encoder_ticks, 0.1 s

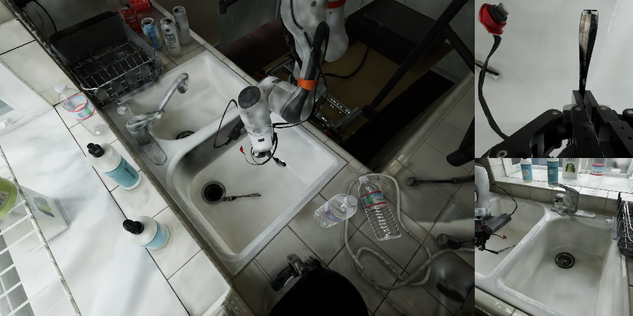R joints -7 4 26 -147 18 142 -98, 372 177 -73, -20 17 -96, -96 -21 16, 7. Camera 737 434 723, -28 -36 -89, -78 62 0
1973,2092,2349,376,2258,3664,939,7

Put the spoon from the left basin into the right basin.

1947,1880,2320,301,2332,3577,984,0
